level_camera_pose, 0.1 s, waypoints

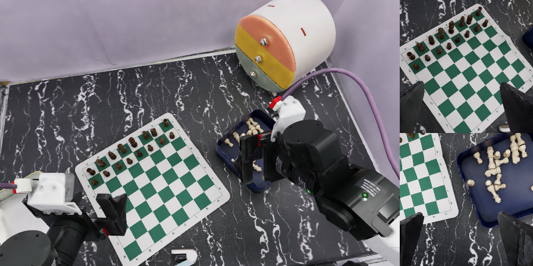R 127 549 183, -37 68 63, 92 20 33, 92. L -197 522 90, 10 43 90, 99 -15 -4, 93. Camera 754, 0 92 40, 100 0 0
R532637296463568563592520533092 L451630272510543590599485496093

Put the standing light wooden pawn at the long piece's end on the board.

R538642303462571560586504551092
